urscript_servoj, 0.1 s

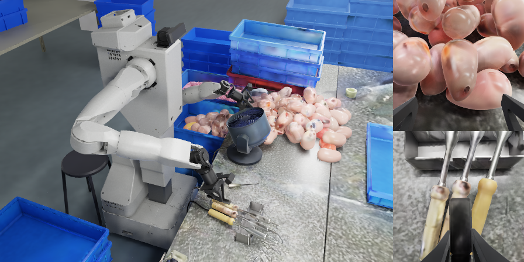R joints -62 -89 79 112 -115 -37 -36, 537 -478 102, 50 -4 -87, -9 -100 -1, 22. L joints -10 21 -4 -134 51 54 -54, 499 285 121, 82 23 -53, 25 -97 -4, 89. Camera 805 -1510 1166, -28 78 -56, 94 34 0
servoj([-1.0874, -1.5508, 1.3758, 1.9476, -2.0067, -0.6457, -0.6201]) # right
rq_move(193) # right
servoj([-0.1735, 0.3663, -0.0766, -2.3361, 0.8861, 0.9508, -0.9511]) # left
rq_move(4) # left

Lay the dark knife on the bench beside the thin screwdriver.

servoj([-1.0865, -1.5050, 1.3780, 1.9754, -1.9736, -0.6591, -0.6281]) # right
rq_move(222) # right
rq_move(1) # left
